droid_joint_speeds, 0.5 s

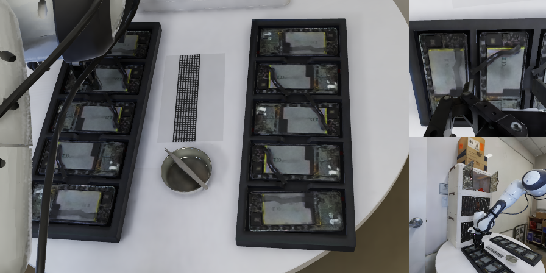R joints 1 60 12 -86 -21 144 -62, 672 142 44, 3 -3 -100, -100 4 -3, 82. Camera 0 -207 864, 53 14 -83, 8 -99 -12

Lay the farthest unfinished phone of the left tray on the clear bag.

[0.01, 0.00, -0.01, 0.00, 0.02, -0.01, -0.02, 0.08]
